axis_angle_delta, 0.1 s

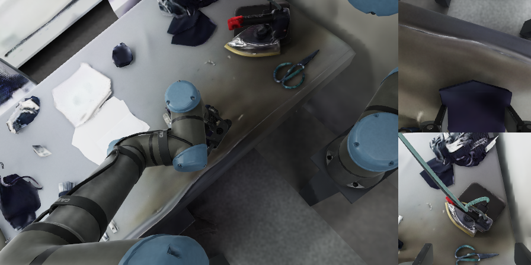R 374 -373 428, 48 -2 -88, -2 -100 2, 88. L 321 -31 20, -1 0 -100, -35 94 1, 63. Camera -1 -1 864, 39 -2 -92, -56 -80 -22

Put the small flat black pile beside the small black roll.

right gripper: 8.8
left position: 0.6 -0.3 7.1; rotation: -0.51 -0.86 0.01 0.3; gripper: 2.3
